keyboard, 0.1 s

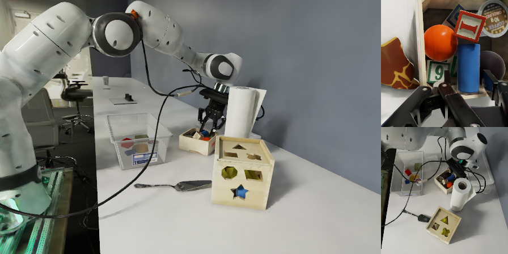R 83 291 832, -32 94 -12, -86 -23 46, 46. Camera 351, 1 31 95, 100 -4 0

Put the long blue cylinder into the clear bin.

> x1
